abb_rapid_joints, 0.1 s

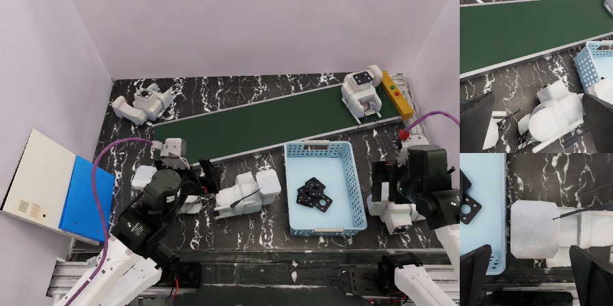R joints 9 44 53 -58 6 3, 198 -292 189, 66 -2 -75, 3 -100 6, 84. L joints -34 30 37 -25 -17 -24, 223 195 231, 92 -27 -28, -18 -93 31, 92. Camera -182 65 968, 52 7 -85, 5 -100 -5
T_ROB_R: MoveAbsJ [8.8,44.0,52.8,-57.7,6.4,3.4], vmax, fine, tool0;
T_ROB_R: g_MoveTo 84.2;
T_ROB_L: MoveAbsJ [-34.5,29.6,36.6,-24.6,-17.4,-23.8], vmax, fine, tool0;
T_ROB_L: g_MoveTo 92.0;

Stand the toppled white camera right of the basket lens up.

T_ROB_R: MoveAbsJ [8.7,44.6,52.4,-57.4,8.3,3.3], vmax, fine, tool0;
T_ROB_R: g_MoveTo 83.1;
